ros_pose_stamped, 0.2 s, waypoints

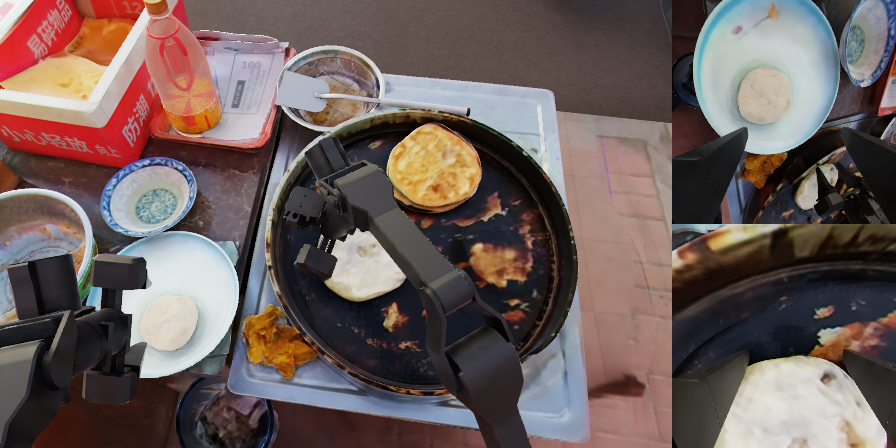R 499 -18 34, 19 30 -94, 89 -45 4, 86. L 355 252 139, 47 -12 -87, 85 -20 49, 86. Camera 152 -3 753, 46 -6 -89, -13 -99 0
right_pose: {position: {x: 0.4993, y: -0.0177, z: 0.0343}, orientation: {x: -0.836, y: -0.518, z: -0.162, w: 0.076}}
right_gripper: {position: 0.0859}
left_pose: {position: {x: 0.3553, y: 0.2517, z: 0.1392}, orientation: {x: 0.759, y: 0.601, z: 0.154, w: 0.198}}
left_gripper: {position: 0.0860}

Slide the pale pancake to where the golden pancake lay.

right_pose: {position: {x: 0.4974, y: -0.0219, z: 0.0278}, orientation: {x: -0.836, y: -0.522, z: -0.151, w: 0.072}}
right_gripper: {position: 0.0860}
left_pose: {position: {x: 0.3553, y: 0.2517, z: 0.1391}, orientation: {x: 0.759, y: 0.601, z: 0.155, w: 0.198}}
